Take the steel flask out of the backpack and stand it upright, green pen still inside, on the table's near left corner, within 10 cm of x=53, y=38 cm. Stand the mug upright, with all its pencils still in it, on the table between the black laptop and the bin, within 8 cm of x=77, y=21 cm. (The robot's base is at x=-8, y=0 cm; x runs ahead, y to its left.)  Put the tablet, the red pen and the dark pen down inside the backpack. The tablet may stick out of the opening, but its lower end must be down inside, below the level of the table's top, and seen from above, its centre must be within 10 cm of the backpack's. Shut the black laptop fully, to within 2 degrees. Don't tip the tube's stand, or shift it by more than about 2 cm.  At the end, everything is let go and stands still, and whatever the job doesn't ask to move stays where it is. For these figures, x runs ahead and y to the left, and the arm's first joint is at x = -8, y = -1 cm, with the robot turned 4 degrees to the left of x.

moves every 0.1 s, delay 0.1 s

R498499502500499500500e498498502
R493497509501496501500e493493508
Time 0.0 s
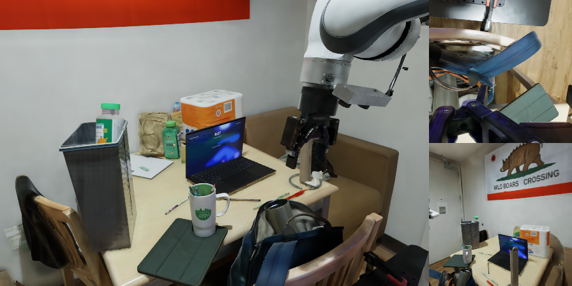C522 R544573387483598486420478445088e631490305

R484494519502492503500e485485517
R473492532504487504500e475476529
R463492545505483505500e464468543
R453494556505479505500e452462556
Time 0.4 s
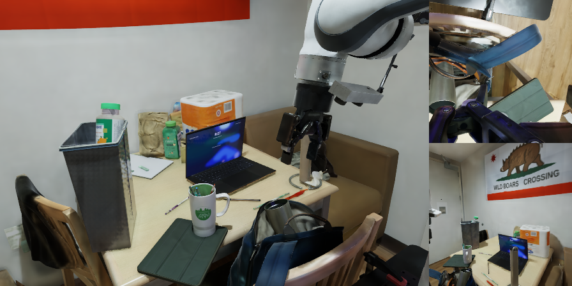C522 R540571393480597489426478436088e627487310

R444499566506476506500e442461568
R438507575506473506500e433464578
R434516582507472505500e427471586
R433526587508471505500e423480591
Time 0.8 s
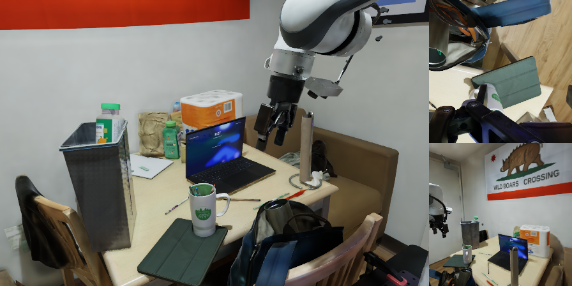C522 R524570412476597493446481418088e613478326

R433535589509471504500e422491592
R436543588510472504500e424502591
R441548585510473503500e428512586
R447551578510475503500e435520579
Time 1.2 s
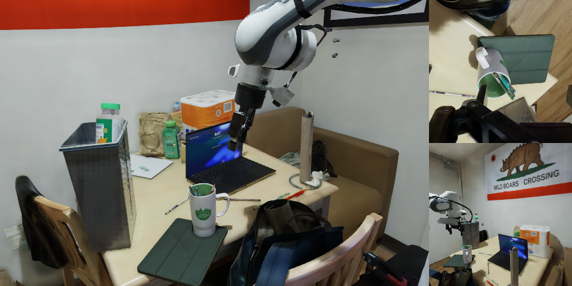C522 R507581435473596497472489405088e594476349

R454551569509477503500e443525570
R462546559508481502500e452526558
R469538547506485502500e463524546
R478525533505489502500e475518532
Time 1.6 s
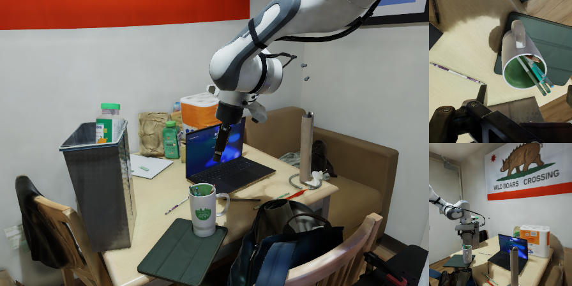C522 R496595452473596500492497400088e580481366

R486513521503493502500e486511519
R492504512502496502500
R496498506
R497497504
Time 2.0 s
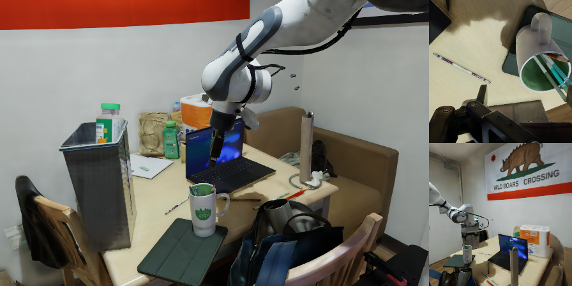C522 R493599457472596500497500400088e575484371

R498498503
R499499502
hold
hold
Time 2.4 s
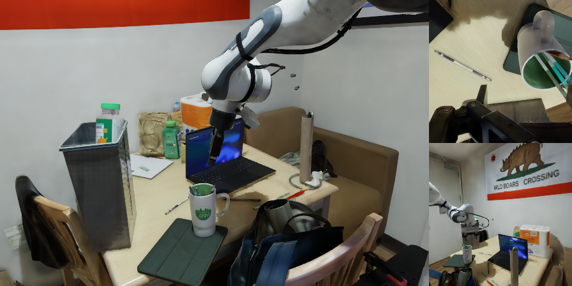C522 R492598457471596501498500400088e575484371

hold
hold
hold
hold
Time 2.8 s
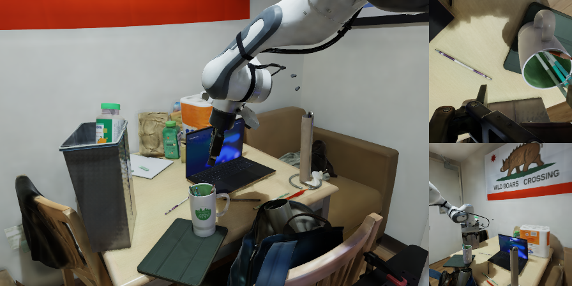C522 R492598458471596501498500400088e575484372

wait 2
R498508499500501500460
R495515497500501500460
R493522496499500499460
R492527495499500499460
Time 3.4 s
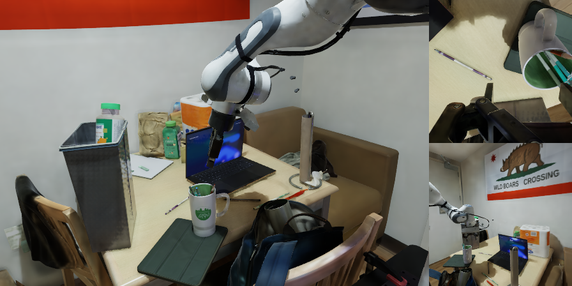C522 R491601457471596501498500400066e574486373

R490534495500500499469
R488536496500500500480
R489532497500500500489
R490529498
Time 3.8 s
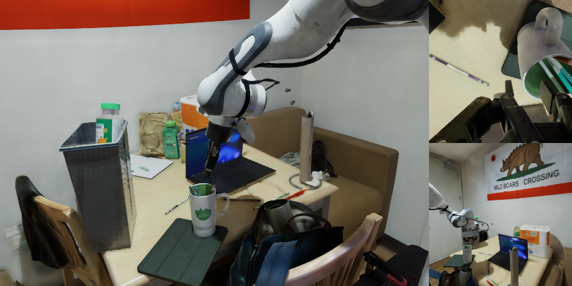C522 R488611456471596500497499400035e571488376

R492523500
R491518501
R492515501
R492512501
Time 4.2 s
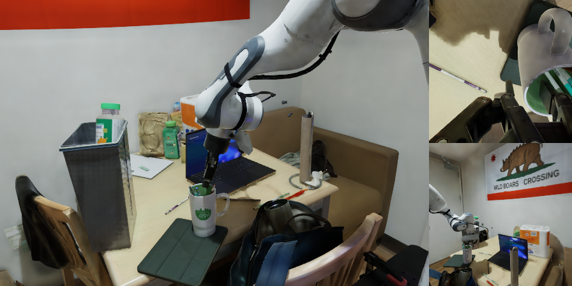C522 R487618456471596500497499400035e568491379

R493510501
R493509500
R493509500
R493509500
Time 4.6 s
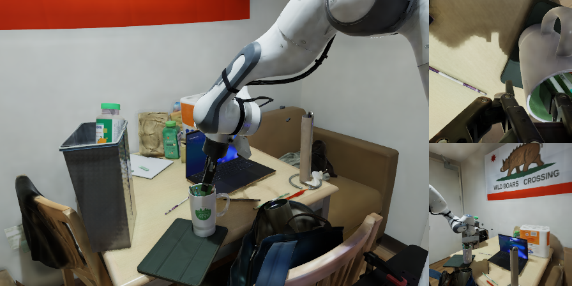C522 R486621456471596500497499400035e566493381

R494507500
R495504500
R495502500
R496500500
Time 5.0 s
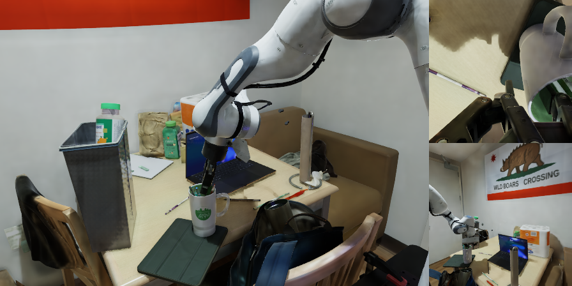C522 R486623456471596500497499400035e566494382

R496499500
R497500500
hold
hold
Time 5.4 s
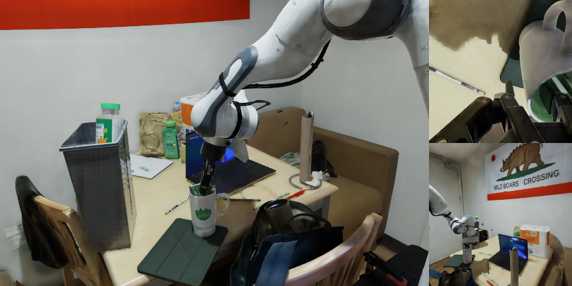C522 R484623455471596500498499400035e565494382

R502501502
R502500501
hold
hold
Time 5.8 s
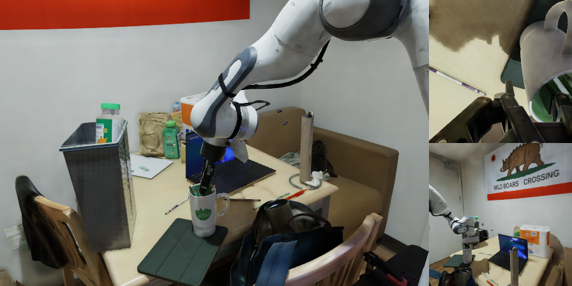C522 R484623456471596500498499400035e565494382

hold
hold
R501499500500500500465
R501499500500500500465
R501499500500500500468
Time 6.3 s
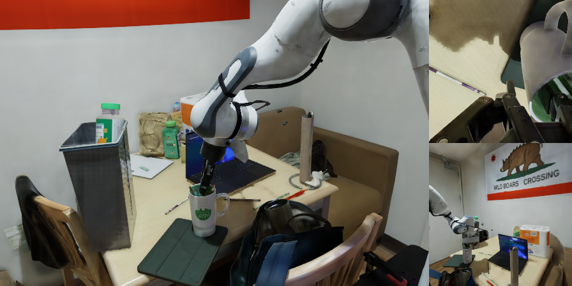C522 R484623456471596500498500400022e565494382

R500499499500500500478
R500499499500500500488
R500499500500500500493
R501499500500500500493
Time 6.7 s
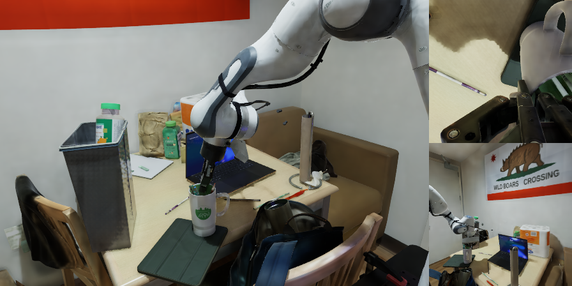C522 R484623456471596500498499400007e565494381

R501499500500500500493
R501499500
R501499500
R501499500
R501499500
R501499500
R500499500
R500495500
R500490500
R500475500
R501460500
R501462499
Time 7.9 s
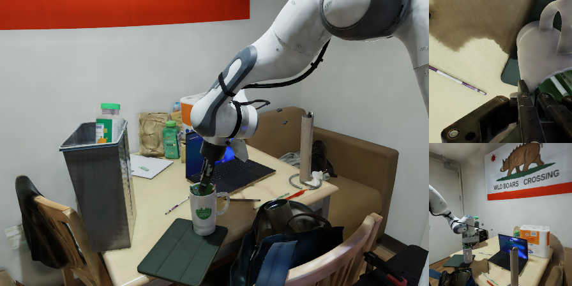C522 R484620456471596500498500400006e565493381

R501469498
R501480496
R502490495
R502494495
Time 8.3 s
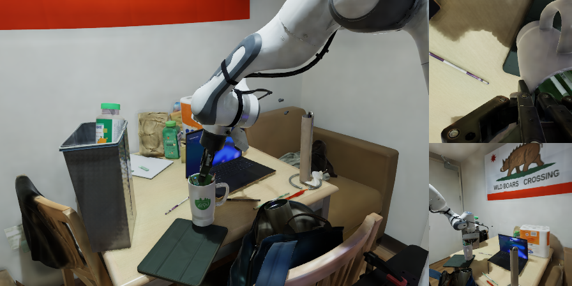C522 R484614457470595501498500400006e567491379

R502495496
R502494497
R501494498
R501495499
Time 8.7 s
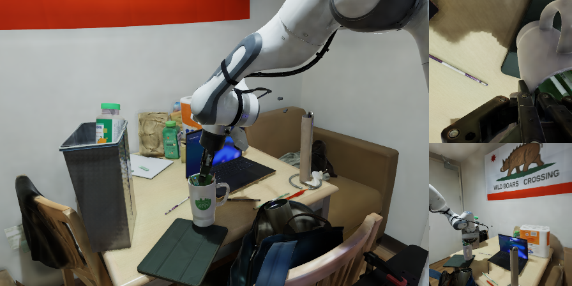C522 R484613456471596500498499400006e567491378

R501497499
hold
hold
R501502499
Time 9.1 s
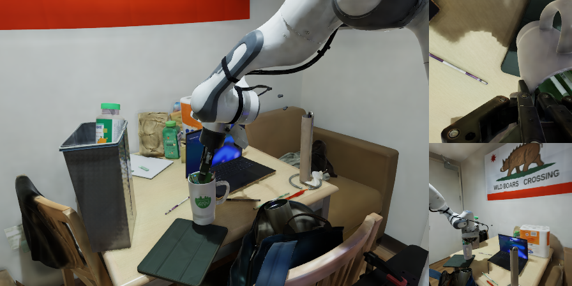C522 R484612456471596500497499400006e568490378

hold
hold
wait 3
R491500513500508500494
R483500526501517500494
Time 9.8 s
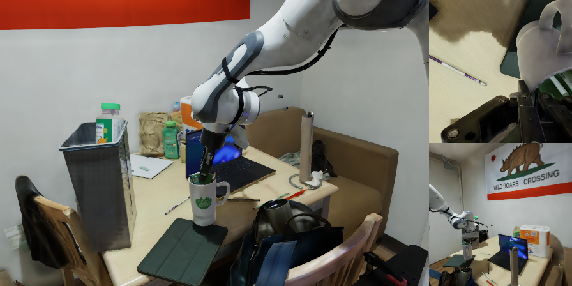C522 R485613456472596500496499400006e567491378

R474501538501523500494
R466504546501526501494
R462508551501527501494
R461511553501528500494
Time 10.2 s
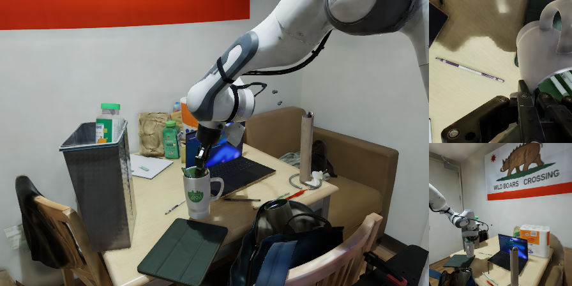C522 R481610463472596506475499403006e564493378

R462513554501528500494
R462513554501528500494
R462513552500528500494
R462512552500528499494
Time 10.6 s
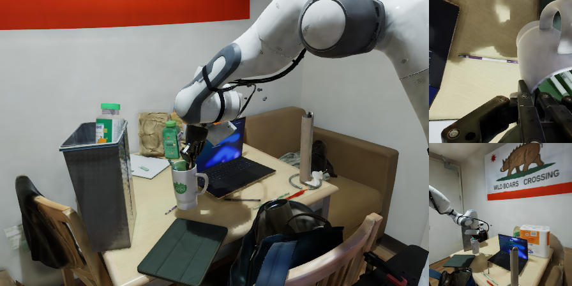C522 R473610475474596514449499414006e556501382

R462512552500527499494
R462513552500527499494
R462516552500527499494
R463519549501526499494
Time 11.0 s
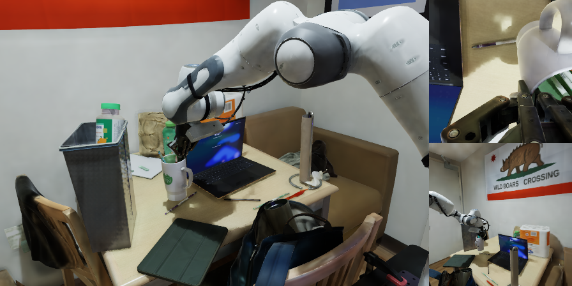C522 R464610489480596521424498435006e547514386

R469520539501519499494
R476529528501512499494
R482535518501506499494
R487537513500503499494
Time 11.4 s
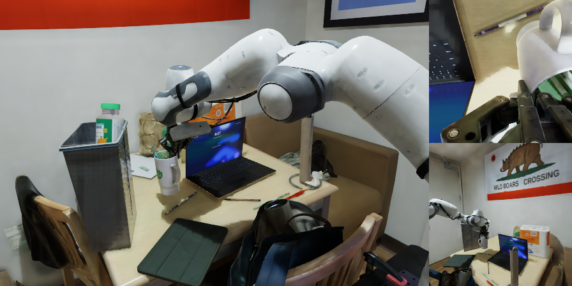C522 R458613497484596524414499449006e542527390

R491535510
R494531509500501499494
R495526508
R496524507500501500494
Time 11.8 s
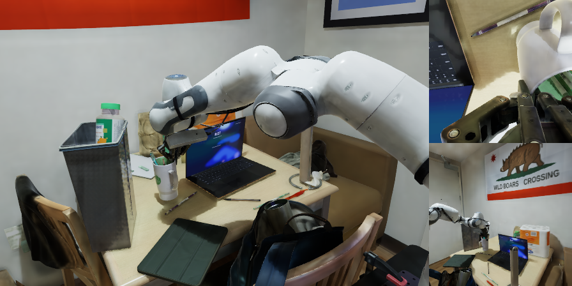C522 R456619499486596525413500451006e540534392

R496522505
R496523505499501500494
R496523505
R497521505
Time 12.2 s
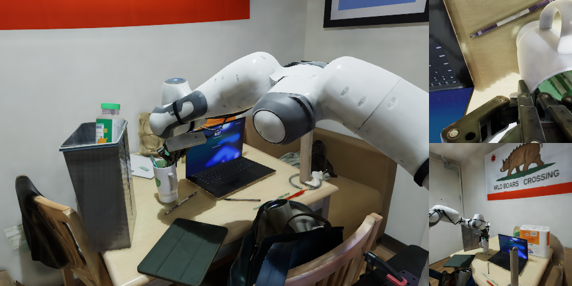C522 R455622499486596526412500452006e540536393

R497519504
R498516503
R498514502
R498514501
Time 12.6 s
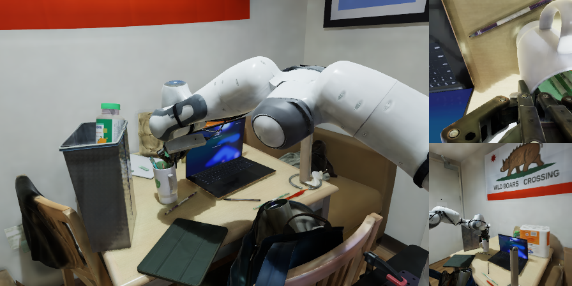C522 R455623500486595526412500452006e540539394

R499514501
R498513501
R498509501
R497504500
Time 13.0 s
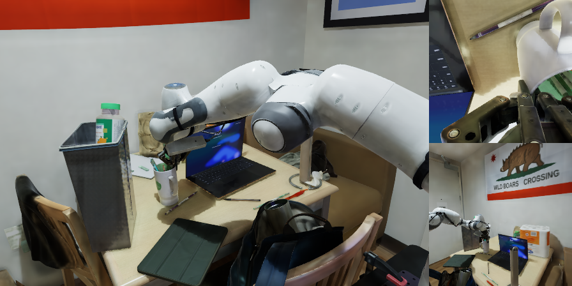C522 R455625501487596526412501452006e540541394

R498503498
R498503497
R499503497
R499503497
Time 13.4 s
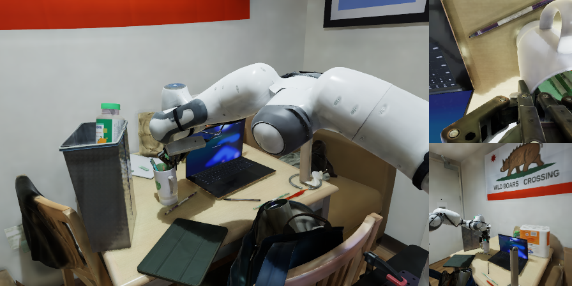C522 R455626501486596526412500452006e540542395

R499503497
R500503497
R500503498
R500503498
R501503498
R501503498
R501503498
R501503499
R501503499
R501502499
R501502499
R501502499
R501502499500500499530
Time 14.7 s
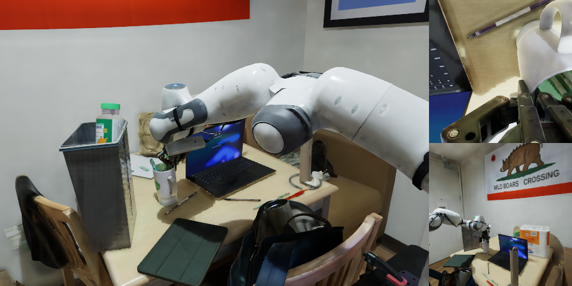C522 R455626501486596525412499452006e540542395

R501502499500500499530
R501502499500500499528
R501497502501500500519
R500492504501500500509
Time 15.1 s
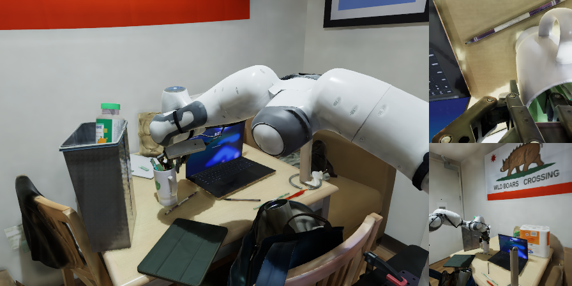C522 R455629499486596524412499452035e539543395

R500491504
R500491504
R501492504
R502494503
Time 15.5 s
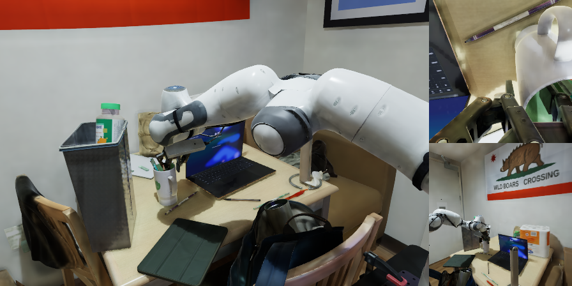C522 R454627500486596524412499452035e540543395

R502497502
hold
R501501499
R502479497
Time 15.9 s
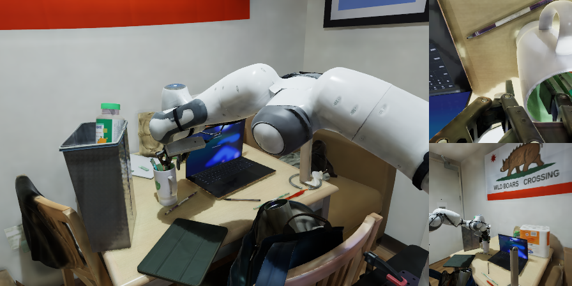C522 R455626501486596525412499452035e540541395

R503456495
R506435491
R508423487
R521439478498498498500
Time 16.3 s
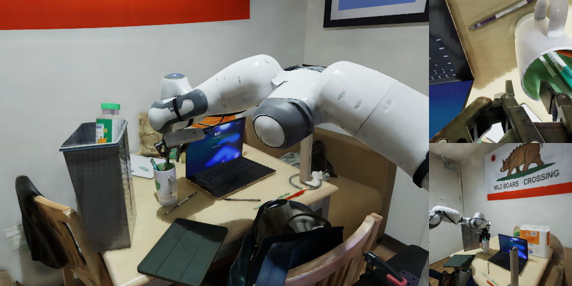C522 R454611501484595526412499452035e541535393

R532460470497497496500
R541480466496496495500
R546496462496495495500
R548504460496495495500
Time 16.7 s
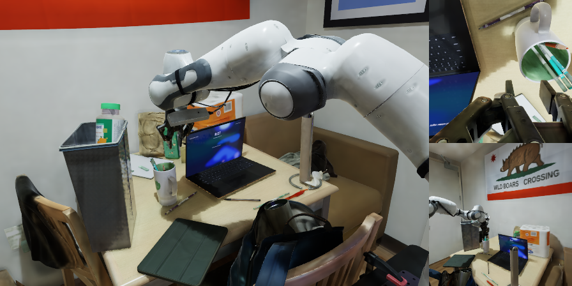C522 R462600496486597522413499450035e544520388

R548507460497494496500
R537506467498495497500
R537505467499495497500
R538504467499495498500
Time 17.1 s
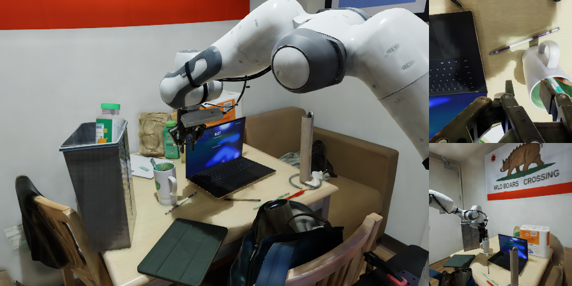C522 R472602488489598517415500447035e548509384

R542505466499494497500
R533503473500495498500
R534501472500495498500
R535501471500495498500
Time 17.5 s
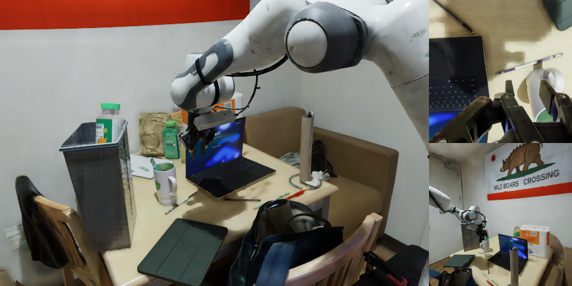C522 R483604480491599513418500443035e553501379

R539502469499494498500
R531501475500495499500
R532500475500495499500
R534501474500495499500
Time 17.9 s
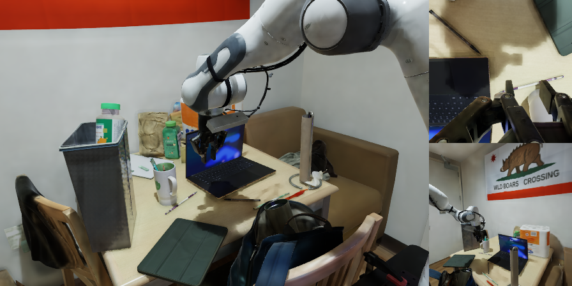C522 R492605473493599509420500440035e558495376

R539502471500494498500
R530500477501495499500
R531499476501495499500
R532499475501494499500
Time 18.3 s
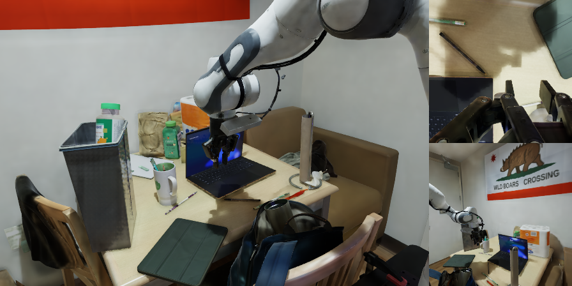C522 R502607466495600506423500437035e564490373

R537501472500494499500
R529499479501495499500
R530499478501495499500
R532499477501494499500
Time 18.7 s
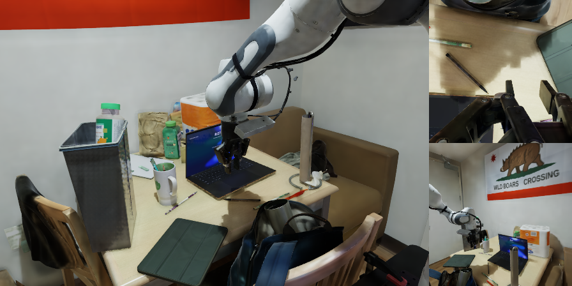C522 R512608459498600502425500433035e569486369

R536500474501494499500
R528499481502495500500
R529498480501495500500
R531498478501495500500
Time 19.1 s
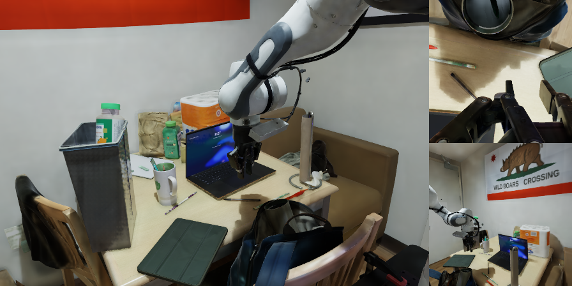C522 R522610452500600499428500430035e575483366

R533499477501494500500
R527498482501495500500
R523500485502496501500
R518502488503497501500
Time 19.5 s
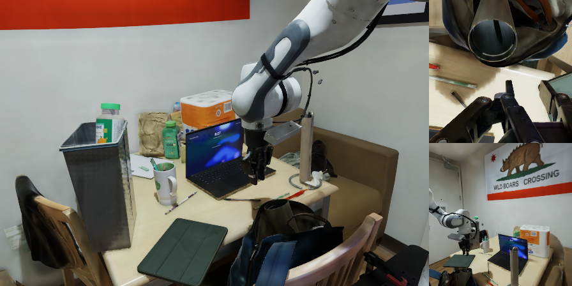C522 R530611446502600497431499428035e580480364

R516504491503498501500
R514504493504498501500
R511503496504498502500
R509501499504498502500
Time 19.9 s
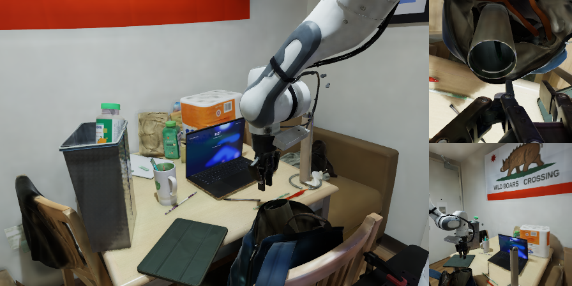C522 R535614441503600496432499426035e583479362

R508499500504499502500
R507498501504499502500
R507498502504499502500
R507499502504499502500
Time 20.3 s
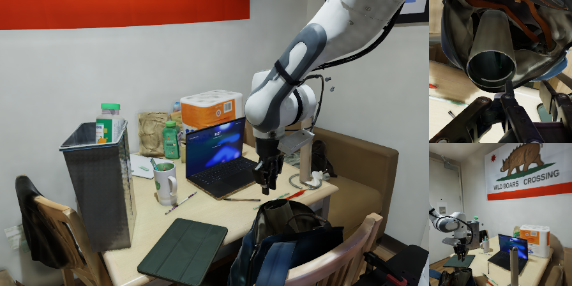C522 R537616438503600495433498426035e584479362

R505497504504499502500
R503496506504499501500
R501494507504499501500
R500494508504499502500
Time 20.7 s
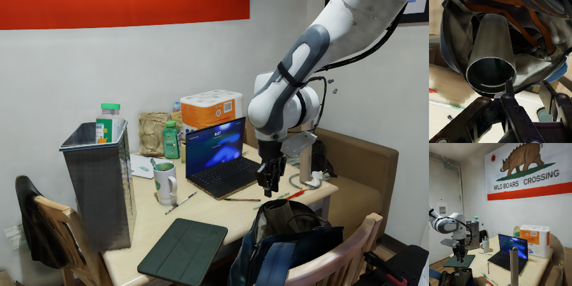C522 R538617437503600495433498426035e585479361

R500494508504499502500
R500494508504499502500
R501495506503500501500
R501496504
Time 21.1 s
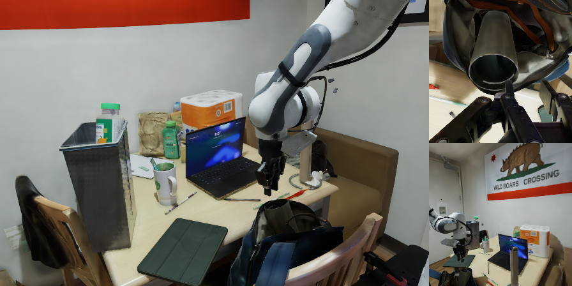C522 R538616439502600498434500425035e586478361

R500498502
hold
hold
hold
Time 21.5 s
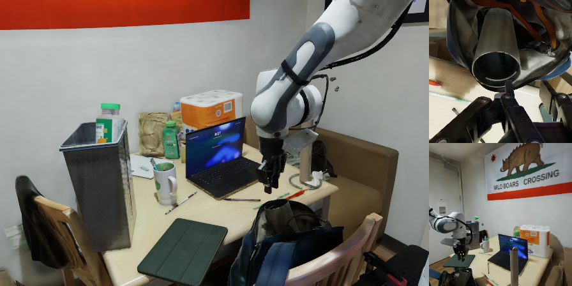C522 R538615439501600498434500425035e586478361

hold
R500516499
R500531499
R500542499499502499500
R498540500
R497539501
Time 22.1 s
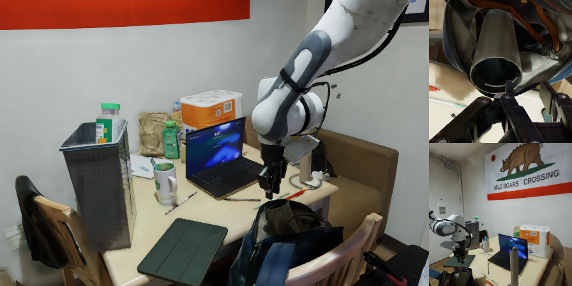C522 R539622438502600499432500427035e583479363

R497534503
R497530504
R497526504
R497522504
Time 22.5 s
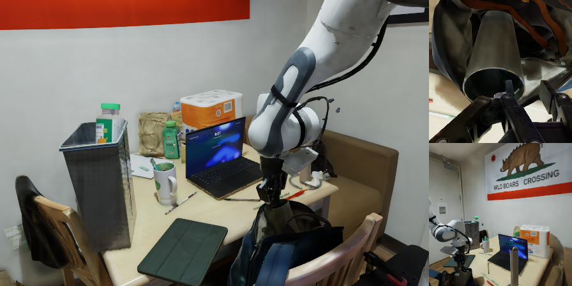C522 R540630438503600499432501427035e577482367

R496519504
R496517504
R496516504
R496516505
